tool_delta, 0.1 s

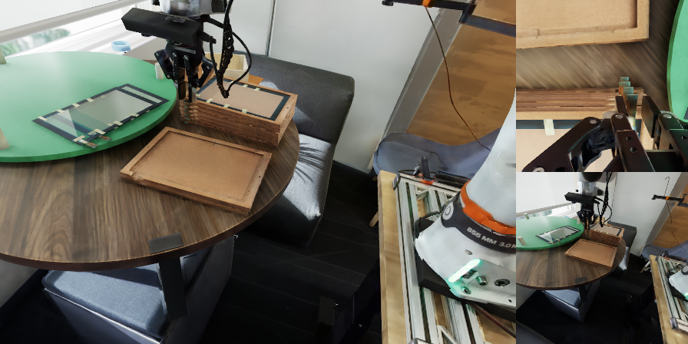R -124 311 612, 1 100 0, -94 1 33, 22. Camera 391, 8 65 76, 99 -12 0

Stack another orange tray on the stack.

R500499498500500500501
